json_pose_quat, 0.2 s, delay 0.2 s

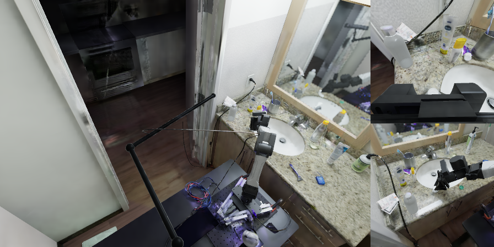R 419 372 43, 40 77 -49, 89 -46 0, 26. Camera -613 -234 1185, 39 58 -72, 83 -56 0
{"arm": {"position": [0.419, 0.372, 0.043], "rotation": [0.263, -0.739, -0.446, -0.431], "gripper": 0.026}}

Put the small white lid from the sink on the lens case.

{"arm": {"position": [0.420, 0.373, 0.032], "rotation": [0.263, -0.740, -0.450, -0.425], "gripper": 0.020}}
